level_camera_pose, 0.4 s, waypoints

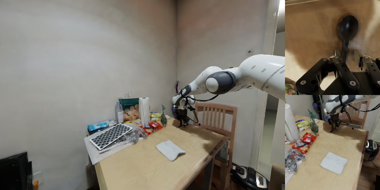R 381 448 897, 0 100 0, 45 0 -89, 36. Camera 465, -1 14 99, 100 5 0
R595612474500600500545500411036

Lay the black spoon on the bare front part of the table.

R595612474500600500545500411037
